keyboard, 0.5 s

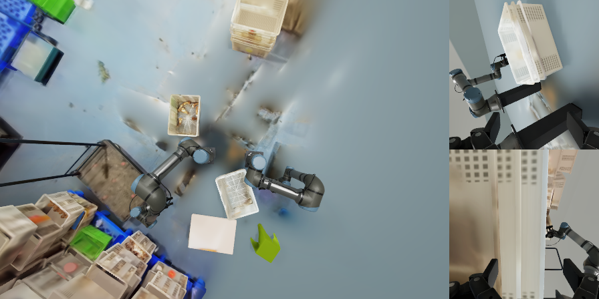R 302 1421 -436, -95 0 -31, 0 -100 0, 88. L -550 1202 -501, 90 40 19, -43 88 19, 88. Camera 1641, -4 100 -1, 100 4 0

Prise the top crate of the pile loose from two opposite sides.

L> d189 f107 s79 k3 q13 l15
